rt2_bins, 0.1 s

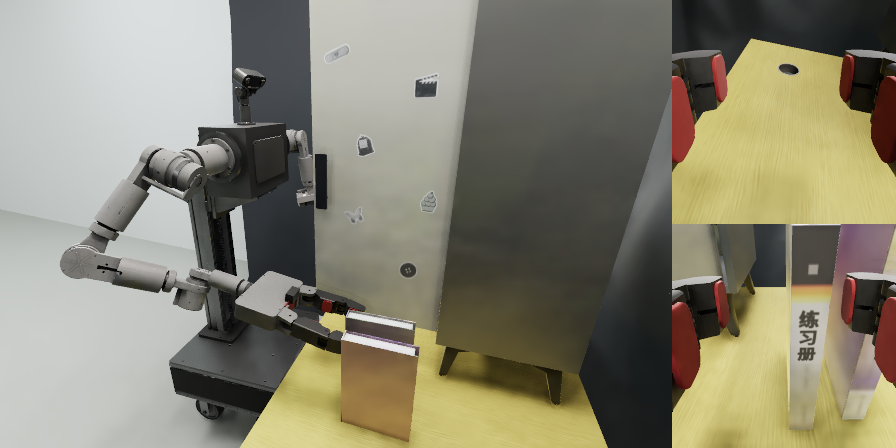R 608 -474 186, 98 -4 -17, -4 -100 0, 106. L 765 249 191, 94 -4 -34, 0 -99 12, 106. Base. Head 0 34. Camera 757 -1132 707, -26 90 -34, 96 28 0

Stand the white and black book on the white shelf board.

0 136 127 130 128 128 128 0 128 128 128 128 128 128 0 128 128 128 128 128
